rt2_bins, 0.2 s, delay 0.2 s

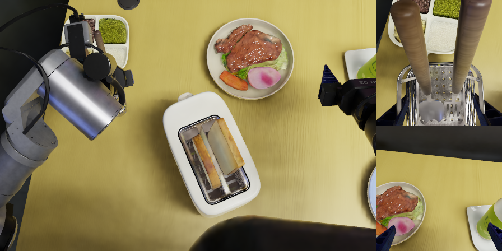R 446 -223 250, 83 12 -55, 15 -99 2, 103. L 417 254 139, 45 14 -88, 29 -96 0, 74. Camera 141 47 900, 25 2 -97, 10 -100 0

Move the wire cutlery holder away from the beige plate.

0 128 128 128 128 128 128 0 114 155 117 128 127 134 106
